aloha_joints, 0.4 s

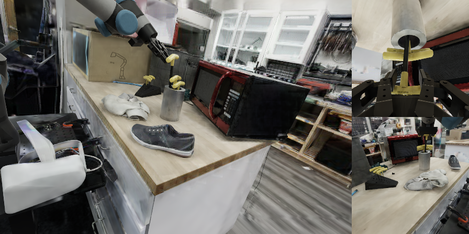R joints -180 -84 110 -153 -124 -138, 597 -6 271, 50 -56 -65, 78 62 7, 38. Camera 136 -660 325, 62 69 -37, 78 -60 19
[-3.143, -1.475, 1.921, -2.672, -2.169, -2.417, 0.45]

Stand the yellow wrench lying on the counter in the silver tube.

[-3.073, -1.576, 1.859, -2.469, -2.212, -2.345, 0.99]
